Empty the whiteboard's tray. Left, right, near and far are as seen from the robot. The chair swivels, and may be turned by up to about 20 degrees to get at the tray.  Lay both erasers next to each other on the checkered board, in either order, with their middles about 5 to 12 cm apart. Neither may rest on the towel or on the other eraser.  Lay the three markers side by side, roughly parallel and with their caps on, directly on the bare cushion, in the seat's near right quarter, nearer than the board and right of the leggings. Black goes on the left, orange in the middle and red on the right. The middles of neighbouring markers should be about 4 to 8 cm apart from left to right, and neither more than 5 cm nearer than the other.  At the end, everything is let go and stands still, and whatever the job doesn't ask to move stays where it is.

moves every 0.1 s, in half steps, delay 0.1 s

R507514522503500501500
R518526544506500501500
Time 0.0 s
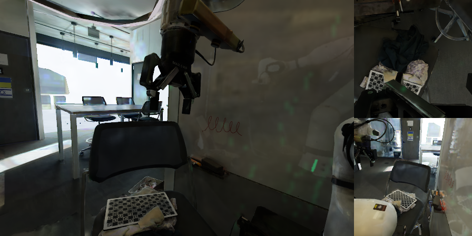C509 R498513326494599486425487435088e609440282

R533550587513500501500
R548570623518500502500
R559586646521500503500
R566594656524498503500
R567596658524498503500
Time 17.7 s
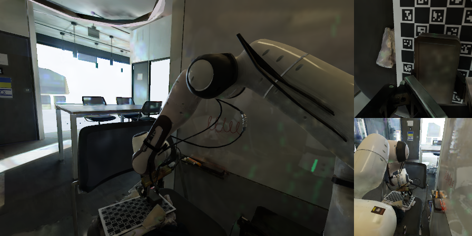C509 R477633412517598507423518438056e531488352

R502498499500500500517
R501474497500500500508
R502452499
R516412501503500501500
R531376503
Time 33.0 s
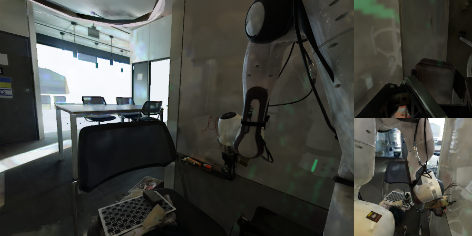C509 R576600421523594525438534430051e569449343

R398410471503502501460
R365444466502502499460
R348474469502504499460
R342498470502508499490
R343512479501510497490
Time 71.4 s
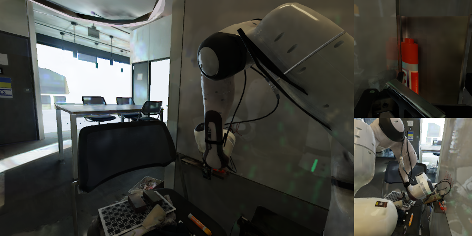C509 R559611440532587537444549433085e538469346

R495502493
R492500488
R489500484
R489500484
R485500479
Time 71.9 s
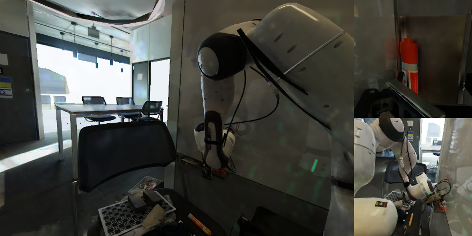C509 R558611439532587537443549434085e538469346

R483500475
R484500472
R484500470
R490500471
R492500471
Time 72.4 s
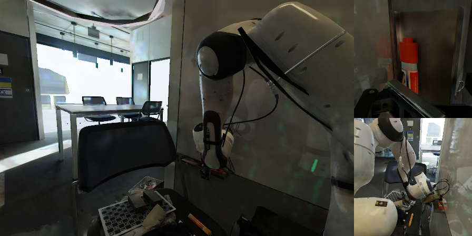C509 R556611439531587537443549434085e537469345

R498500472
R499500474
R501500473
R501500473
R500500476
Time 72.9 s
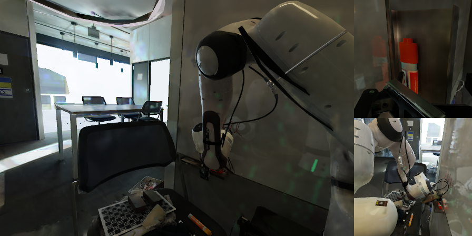C509 R555611438531587538443549434085e536469344

R502500482
R504500488
R505500494
R504498499
R498494508
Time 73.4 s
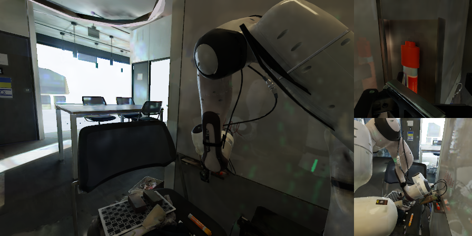C509 R556612434532587536443549434085e535469342

R495490513
R495490513
R495492513
R498492511
R501496509
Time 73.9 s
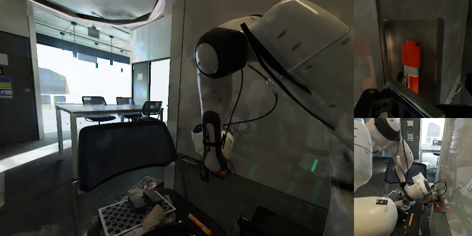C509 R555611434532587537442549434085e535469342

R503498505
R504500502
hold
hold
hold
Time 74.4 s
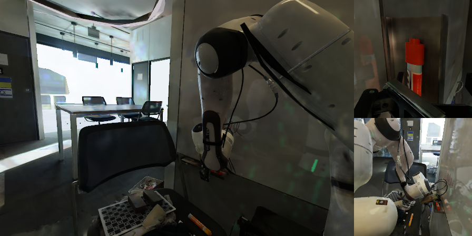C509 R555611435532587537442549435085e536468342

hold
R499480498
R498458497
R499432496497500499500
R500412490496502501500
R504422485492504506500
R508440480485506510500
R514464478483508514495
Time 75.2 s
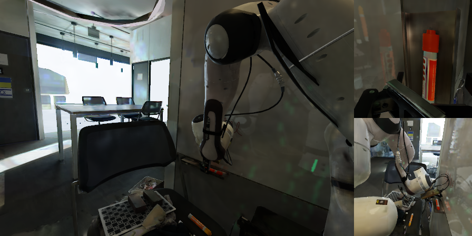C509 R555600438531588536441548435085e542461340

R516480481481510515495
R516490484481510518479
R511494485481510518483
R504498488486506512460
R499500491492504506460
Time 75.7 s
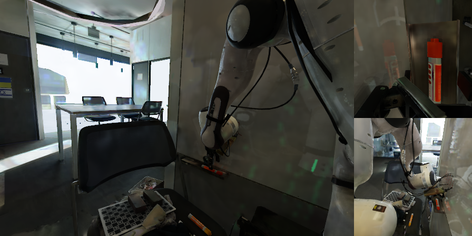C509 R559596437525594525433535435065e555454342

R495504489495502503465
R492508488496502501470
R492510488496502501480
R496508491496502501490
R498506494
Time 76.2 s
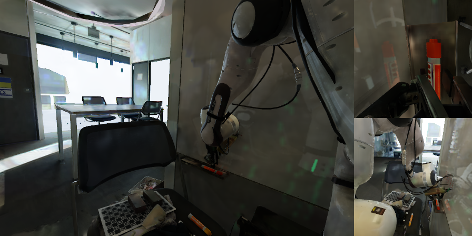C509 R558596436523595523432532434028e558453343

R501504497
hold
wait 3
R502512503
R503522505
R506530508
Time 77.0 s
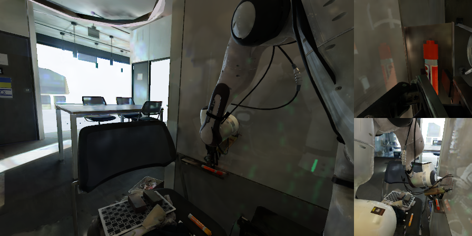C509 R558596435523595521431531434027e558453343

R507536510
R506534513
R506532515
R502532518
R501528516
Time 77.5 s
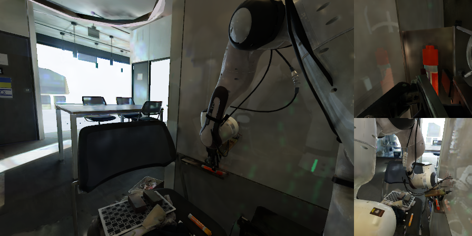C509 R560600435523595519431530434028e557455345

R501526516506498501500
R501524516506498501500
R500522514
R500520514
R499518513
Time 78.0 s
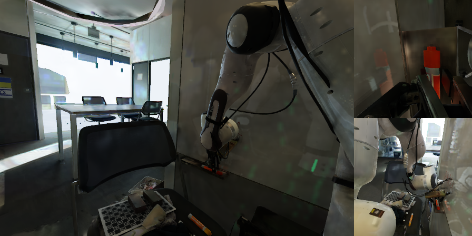C509 R560602436523595520431530434028e557456347

R499516513
R498514511
R498512511
R498512511
R500512510
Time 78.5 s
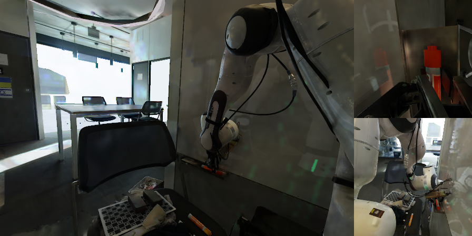C509 R560603436523595520431531434028e556457348

R502510506
R501504504
hold
hold
hold
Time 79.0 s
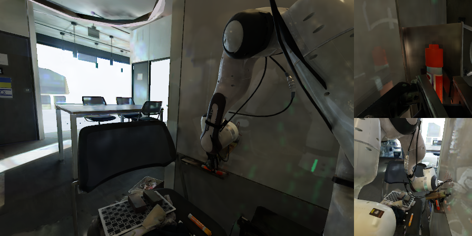C509 R560605437523595522431531434028e555458349

hold
R501498497500500500472
R501498497500500500472
R501498497500500500474
R501500494500500500481
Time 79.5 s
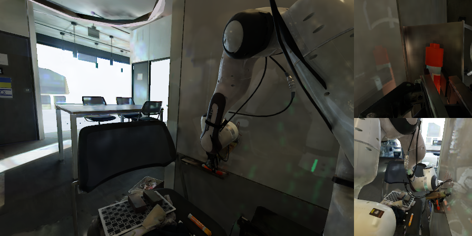C509 R560604438523595522431532435019e555458349

R501500494500500500481
R501500494500500500481
R501500494
R501500494
R501500494
R501500494
R501500494
R501500494
R501500494
R501500494
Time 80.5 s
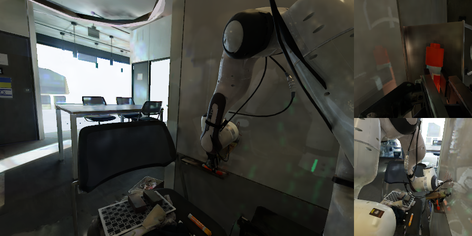C509 R560604438522595522431532435018e555458349

R501500494
R501500494
R501500494
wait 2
R497478495
R494454492
R489418488
R484386487
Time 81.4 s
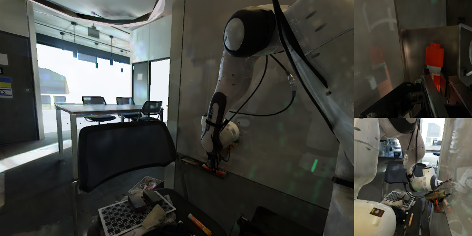C509 R560603436523595522432532434018e556457347

R467394452
R451414415
R443468381498502504490
R442512365496502505490
R456556375493502507490
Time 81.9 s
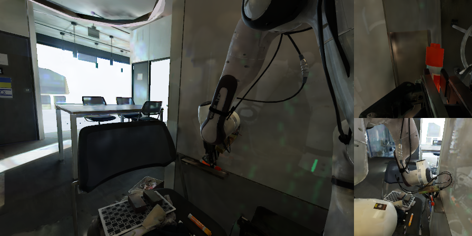C509 R552592423522595521432531434018e560447335

R468582396492500510490
R478604418493500515490
R482622432491502516490
R488630447491502516490
R489634459490502514490
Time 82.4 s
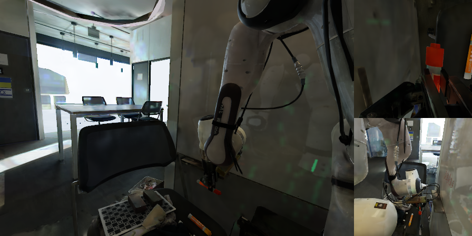C509 R547609398516598513430521431018e556450336

R490622478495500511490
R490612492497500509490
R488598508500498507490
R486588519
R486572529
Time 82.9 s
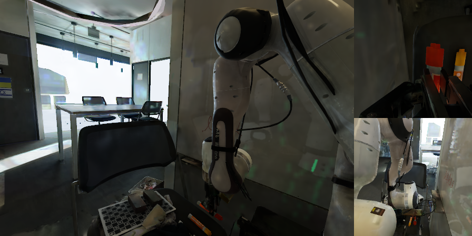C509 R547628387511599508429514431018e548462348

R485560532
R484546533
R484536533
R484524530
R484518530
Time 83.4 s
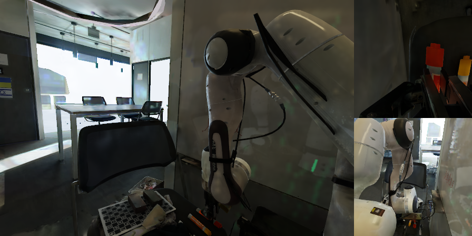C509 R547636387511599508430514430018e543470352

R486514529
R486512529
R486512529
R486512529
R488512525
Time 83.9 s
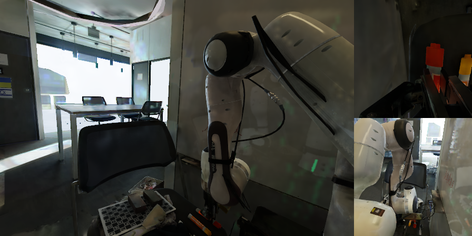C509 R546637388510599509430514430018e543471352

R492510517
R497506509
hold
hold
R501496497
